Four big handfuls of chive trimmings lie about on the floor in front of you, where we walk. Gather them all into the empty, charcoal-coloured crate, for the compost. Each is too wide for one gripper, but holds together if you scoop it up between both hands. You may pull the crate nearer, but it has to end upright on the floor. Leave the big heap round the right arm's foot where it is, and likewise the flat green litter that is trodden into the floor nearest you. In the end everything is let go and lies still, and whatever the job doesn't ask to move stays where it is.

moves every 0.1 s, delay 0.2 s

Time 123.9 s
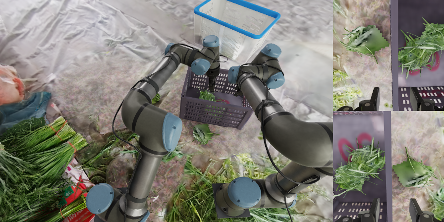C556 R599708428482598505475500403044 L568708436520598495525500597044

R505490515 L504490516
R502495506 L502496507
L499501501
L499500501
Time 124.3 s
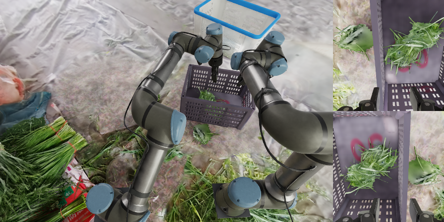C556 R601703436482598505475500403044 L570703443520598495525500597044

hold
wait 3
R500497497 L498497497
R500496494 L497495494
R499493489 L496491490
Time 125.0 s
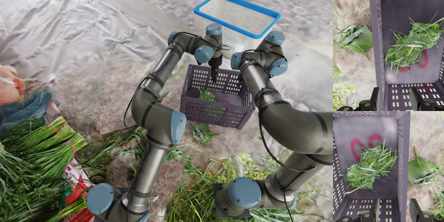C556 R601703435482598505475500403044 L570703443520598495525500597044

R499492487 L496489488
R498487481500500500507 L494485482500500500507
R497485477500500500507 L492482478500500500507
R496478466500500500513 L488475469500500500513
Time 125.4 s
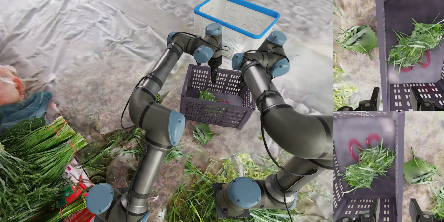C556 R601700431482598505475500403044 L568700439520598495525500597045

R495473460500500500507 L485471463501500500506
R495469453500500500514 L483467456501500500513
R495468452500500500508 L482466455501500500507
R495468451500500499515 L482465454500500500515
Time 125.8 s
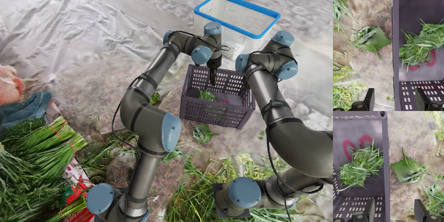C556 R600690417482598505475500403057 L563691426519598495525500597057

R495467451500500499507 L482465454500500500507
R495468451500500500514 L482465453500500500514
R495467450500500500507 L482465453500500500507
R495470455500500500513 L483468457500500500513
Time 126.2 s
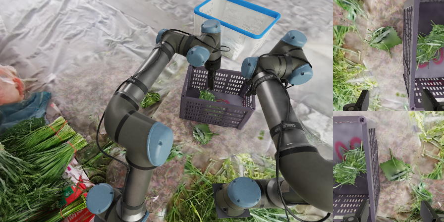C556 R598678399482598505475500403072 L556679410519598495525500597072

R496472458500500500506 L485471461500500500505
R497479468500500500509 L488477469501500500508
R497482474 L490481475
R498491488 L494490486
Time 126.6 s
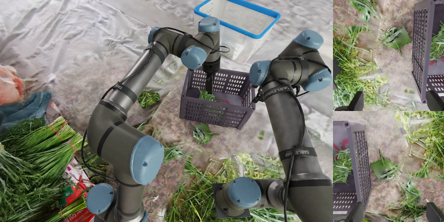C556 R597668383482598505475500403085 L551668395520598495525500597085

R499496495 L498495494
L500500499
hold
hold
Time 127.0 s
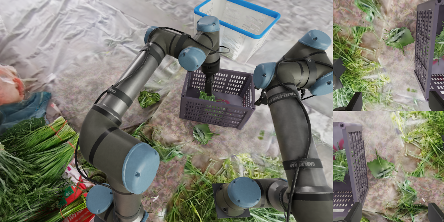C556 R597666379482598505475500403087 L550666392519598496525499597087

hold
L501502502
L503512507
L506527516501501500500
L508544524502501499500
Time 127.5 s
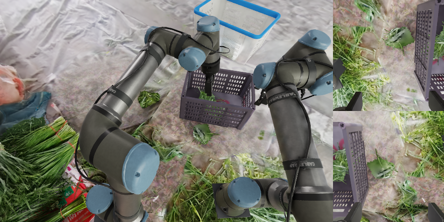C556 R597666380482598505475500403087 L550666392520598496525499597087

L509557530502502499500
L509569533503502499500
L508579534503502499500
L505587532504502498500
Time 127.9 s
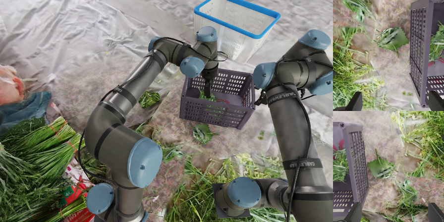C556 R597666380482598505475500403087 L553685402521598499527496596087

L502593528504502498500
L499597523504503498500
L495597517505503499500
L490596511505503499500
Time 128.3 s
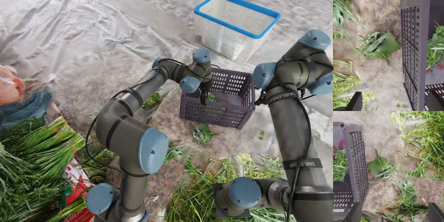C556 R597666380482598505475500403087 L554718413523597504530489595087

L486593504505502499500
L483587498504502499500
L482580492504502499500
L481570489504503500500
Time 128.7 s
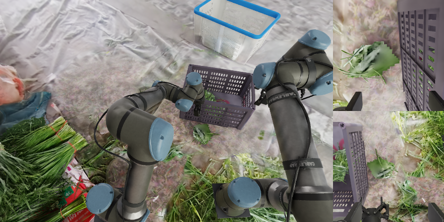C556 R597666380482598505475500403087 L550751415525596509532483593087

L481561486504502500500
L482550486503502500500
L485540486
L489529489501501499500
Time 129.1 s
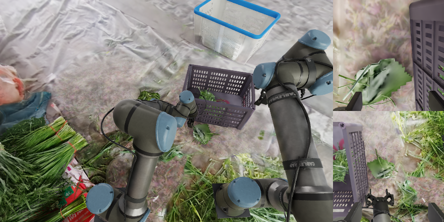C556 R597666380482598505475500403087 L544774411526596514535477591087

L493518492
L496508497
L498503499
hold
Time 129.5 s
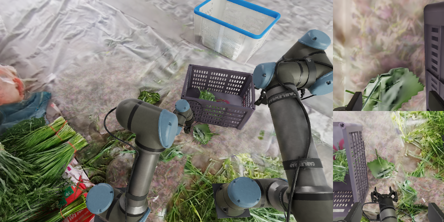C556 R597666380482598505475500403087 L541781408527595515535476590087

L500502499
L500502499
hold
hold
hold
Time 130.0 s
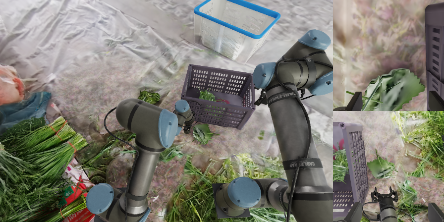C556 R597666380482598505475500403087 L541782408527595515535476591087

R500502502
R499508508
R498518516500501500500
R496529523500502500500
R495539529500503500500
R493548534500503500500
